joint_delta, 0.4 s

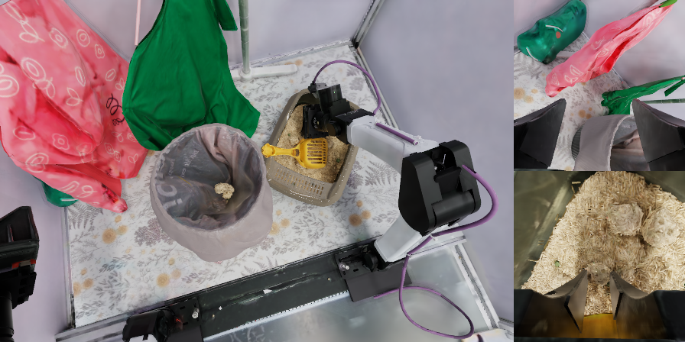R joints 3 112 68 -14 -4 11, 434 -260 29, 53 11 -84, -6 -98 -16, 27. L joints -5 49 82 -52 -24 -48, 241 334 415, 89 35 -30, 46 -65 61, 87. Camera 144 -1 767, 26 -7 -96, -27 -96 0

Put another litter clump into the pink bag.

R502511591412496503494
